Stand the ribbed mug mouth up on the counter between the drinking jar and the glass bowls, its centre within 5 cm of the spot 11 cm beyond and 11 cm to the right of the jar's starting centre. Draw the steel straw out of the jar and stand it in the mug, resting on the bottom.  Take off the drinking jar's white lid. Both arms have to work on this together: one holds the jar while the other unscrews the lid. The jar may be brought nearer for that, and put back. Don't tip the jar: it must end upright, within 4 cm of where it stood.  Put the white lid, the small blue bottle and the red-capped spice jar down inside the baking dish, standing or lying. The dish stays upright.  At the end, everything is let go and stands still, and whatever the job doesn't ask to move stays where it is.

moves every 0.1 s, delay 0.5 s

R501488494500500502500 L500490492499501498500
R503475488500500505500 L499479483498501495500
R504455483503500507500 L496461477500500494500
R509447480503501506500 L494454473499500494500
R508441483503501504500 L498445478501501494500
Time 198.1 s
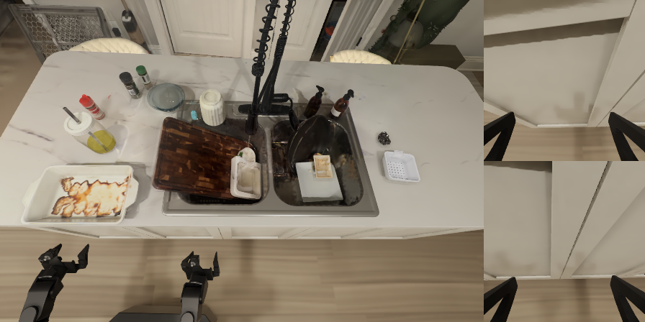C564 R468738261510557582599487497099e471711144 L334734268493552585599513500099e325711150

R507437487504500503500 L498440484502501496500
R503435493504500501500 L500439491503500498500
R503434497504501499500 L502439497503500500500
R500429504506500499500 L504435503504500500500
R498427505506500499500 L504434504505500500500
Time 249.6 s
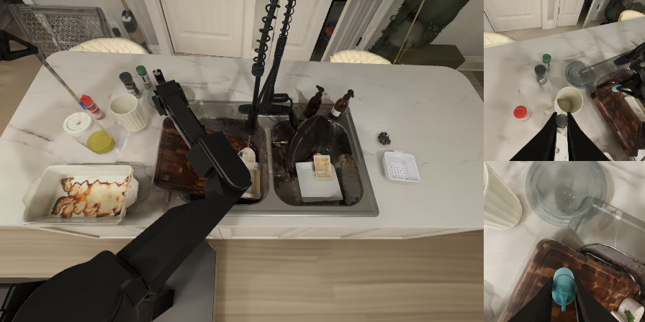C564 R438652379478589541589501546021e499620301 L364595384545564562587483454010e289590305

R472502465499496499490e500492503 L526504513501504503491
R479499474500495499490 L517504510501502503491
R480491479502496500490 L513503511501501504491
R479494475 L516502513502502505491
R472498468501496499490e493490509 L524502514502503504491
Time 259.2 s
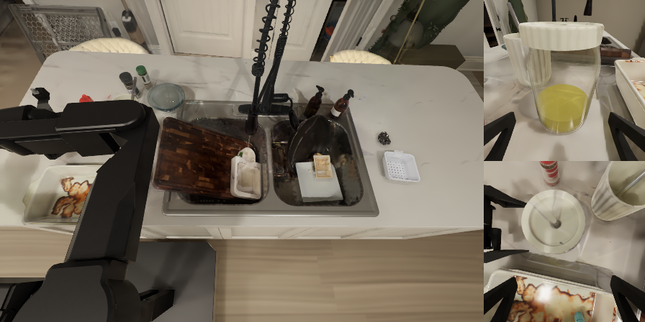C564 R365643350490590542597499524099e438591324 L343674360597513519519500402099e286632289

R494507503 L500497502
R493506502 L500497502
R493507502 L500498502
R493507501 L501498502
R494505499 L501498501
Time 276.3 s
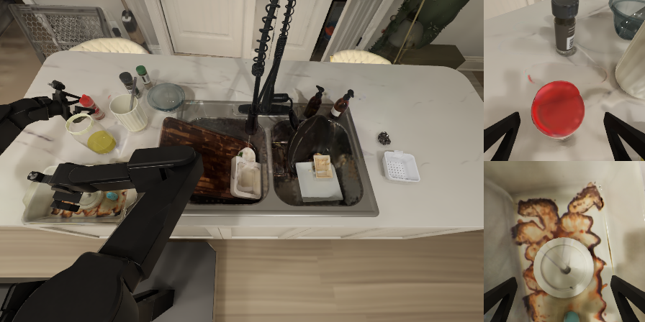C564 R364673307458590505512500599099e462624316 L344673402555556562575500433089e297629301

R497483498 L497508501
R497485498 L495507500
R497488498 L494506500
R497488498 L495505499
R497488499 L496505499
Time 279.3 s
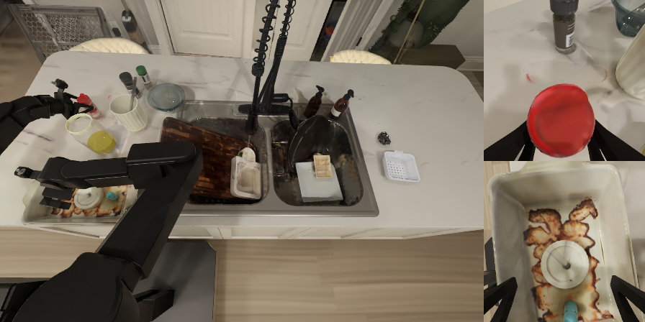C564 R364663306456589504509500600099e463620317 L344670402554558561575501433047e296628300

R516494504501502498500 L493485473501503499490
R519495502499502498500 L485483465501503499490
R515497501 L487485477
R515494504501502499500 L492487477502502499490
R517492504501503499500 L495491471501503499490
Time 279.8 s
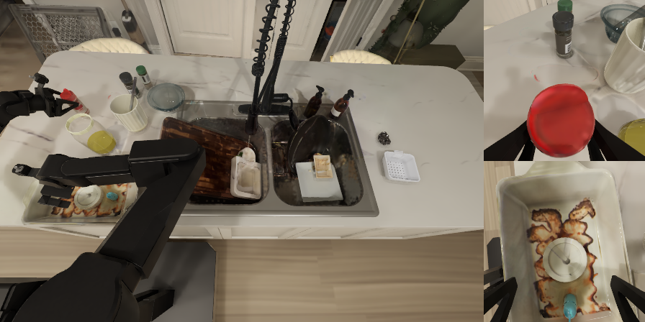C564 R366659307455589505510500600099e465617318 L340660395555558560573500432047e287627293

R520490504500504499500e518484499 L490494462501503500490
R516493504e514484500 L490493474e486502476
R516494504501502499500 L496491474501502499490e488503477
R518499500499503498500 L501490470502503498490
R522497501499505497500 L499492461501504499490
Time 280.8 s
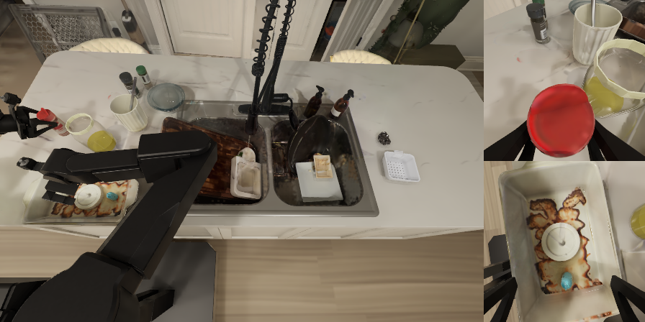C564 R377653307458591506517501599099e474609318 L333656365560559554567500426047e271628270

R516501499499504498500 L506491474
R517502499499505498500 L508491470501502498490
R521502500499506497500 L509493459500504499490
R516502501500504498500e511489497 L506493473
R515500500500504498500e510487497 L508491473
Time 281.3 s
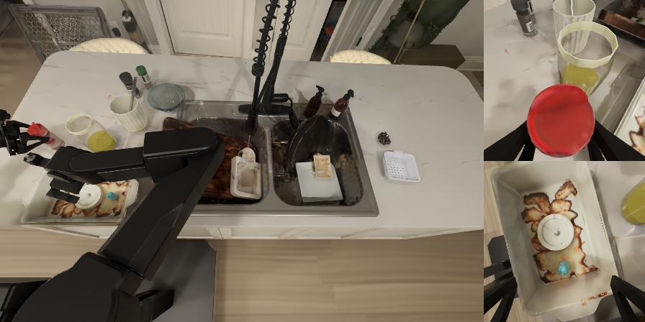C564 R382649308459591509523500597099e478605317 L334655350561559553565501424047e265624259

R518500501500505497500 L509490470502502499490
R520502500499506497500 L510493459501504500490
R516503500499505498500 L507493472e495490483
R515502500499504498500 L508494473e496490484
R517501500499505498500e511489496 L509494471501501500490
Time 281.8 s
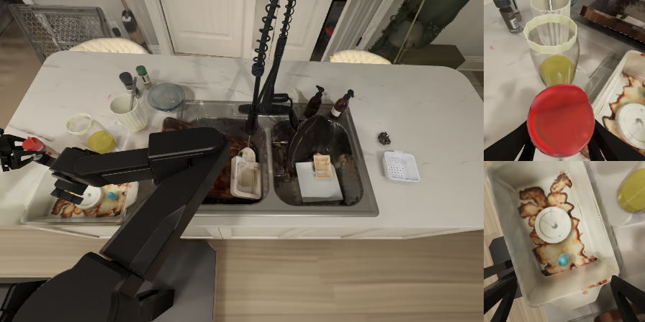C564 R387649308461591512530500596099e482603316 L337654338563558552564500423047e260619250

R520501501499506498500e512487495 L511496460500504501490
R516500501500504497500 L507494473501503501490
R515502500499505497500 L506506479
R516502499499505498500 L507518481502501500490
R518501500499505498500 L508527474
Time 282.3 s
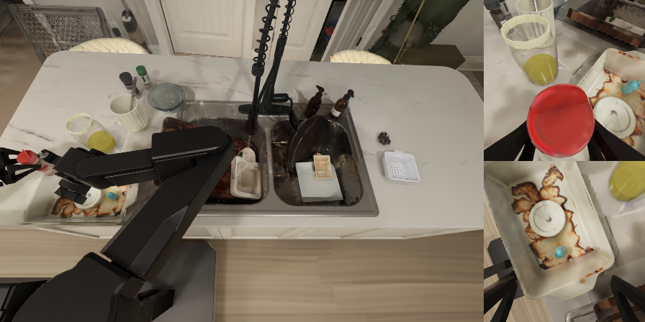C564 R392648308463592513537502593099e484600315 L341653322565558550562499422047e258614243

R515501501500504498500 L506517483
R513501500500504498500 L506515491
R513501500500504498500e507489497 L505516496
R514501500499504498500e508489496 L504520495
R514501501500503498500 L499520497
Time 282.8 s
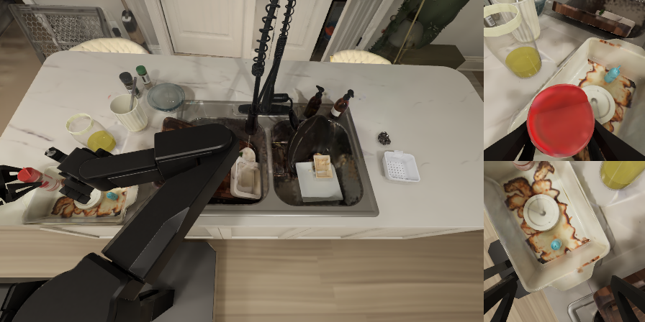C564 R397647308466593515543501590099e487597314 L343659311565558550560502420047e256610238

R511502500500503499500 L498514500
R510502500499503498500 L499512499
R510502500499502498500 L499511500
R510502501500503499500 L499511500
R511502501500503499500 L499511500
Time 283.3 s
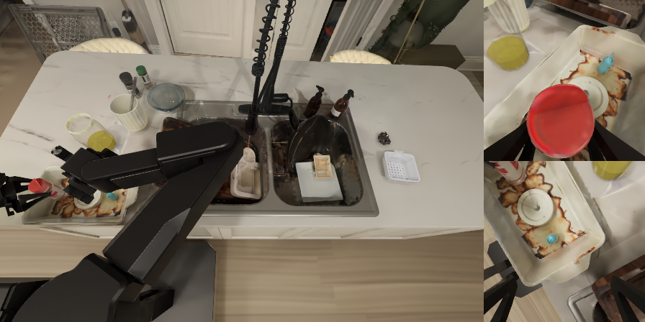C564 R400647308468593517548500588099e489594313 L345667307566557549559502419047e257614237

R511502500499503498500e507492496 L499511500
R511502501499503498500e506491497 L499510500
R509501501 L498507500
R508503500 L499504500
R508503499 L499503500
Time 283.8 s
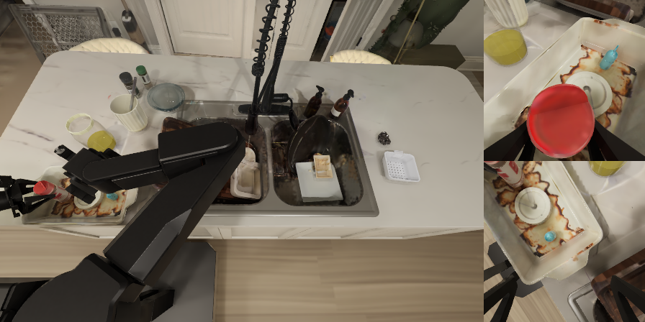C564 R402647308469594517550501587099e490593313 L346671307566557549559502419047e258617237

R507503500 L499503500
R507503500 L499503500
R505502500 L499503500
R503501499
hold
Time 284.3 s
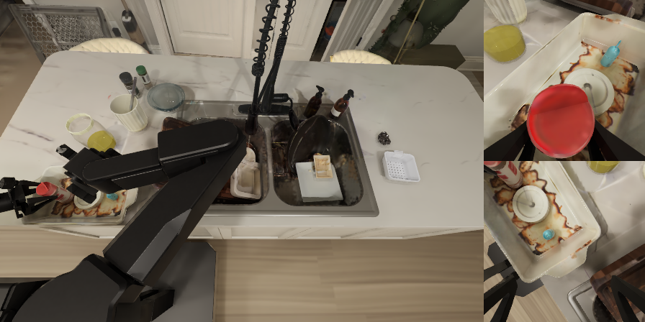C564 R402646309470594517551500586099e490592312 L346672307566557549559501419047e258618236

hold
L500499500500500500532
L500499500500500500532
L500499500500500500525
L500499500500500500505
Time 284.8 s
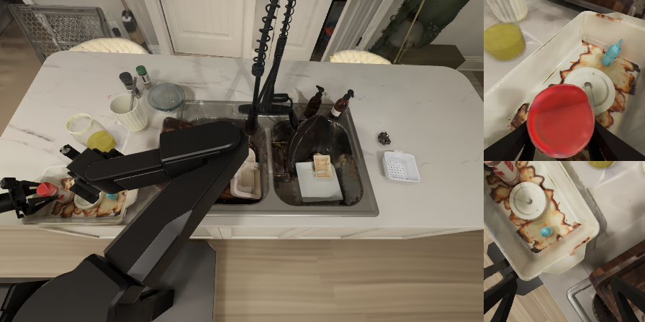C564 R404647308471594517552500585099e491592312 L345673307565557549560501420047e259619236

hold
hold
hold
L494487496
L488474492
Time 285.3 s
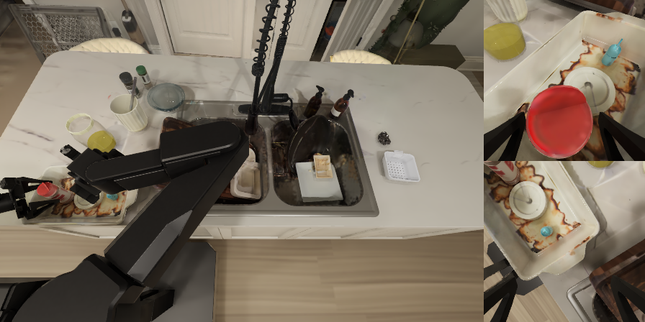C564 R404647308471594517552500585099e491592312 L345673307565557549560501420077e258615236

L481459487
L480450485
L484455483500503502500
L488462484500504503500
L496478490
L500495490497502502500
L505500494
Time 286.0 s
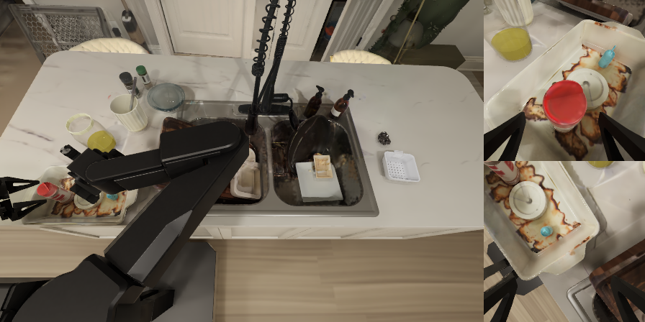C564 R404647308471594517552500585099e491592312 L339662304566556551561499421077e256599238

L504498497
L504498497
L504497497
L503498498
hold
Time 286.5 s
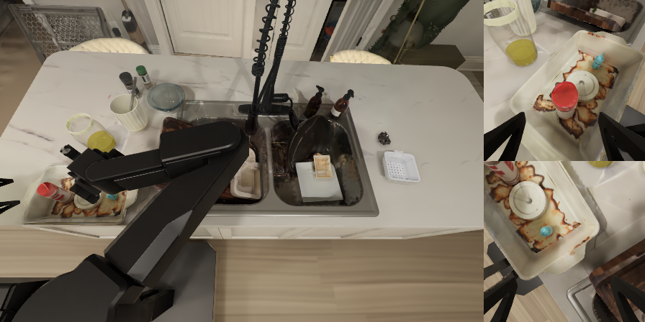C564 R404647308471594517552500585099e491592312 L335653300565558549559501419077e257571245

hold
hold
hold
hold
hold
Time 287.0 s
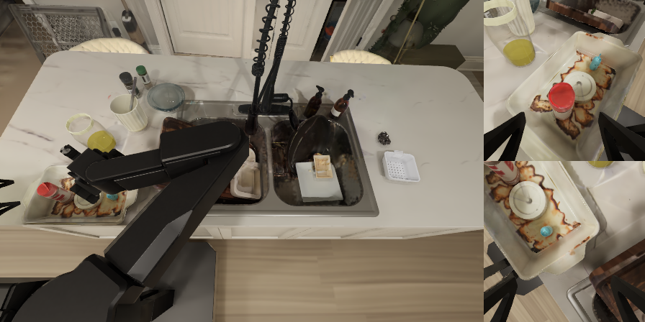C564 R404647308471594517552500585099e491592312 L336652300566557548559500419077e257571245

hold
hold
hold
hold
hold
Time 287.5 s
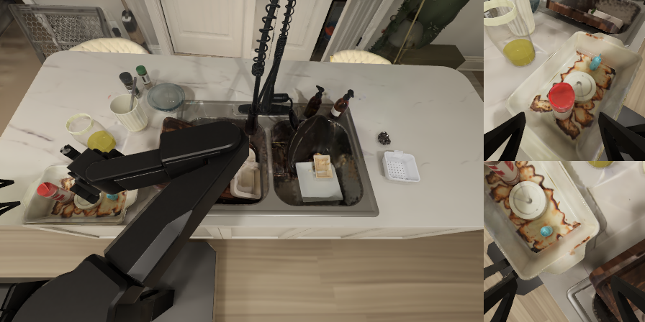C564 R404647308471594517552500585099e491592312 L336652300566557548559500419077e257571245

hold
hold
hold
hold
hold
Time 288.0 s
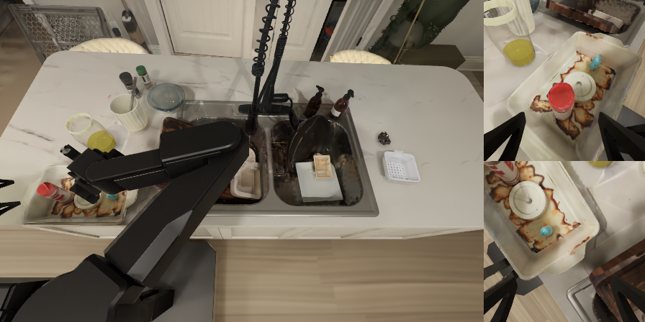C564 R404647308471594517552500585099e491592312 L336652300566557548559500419077e257571245

done
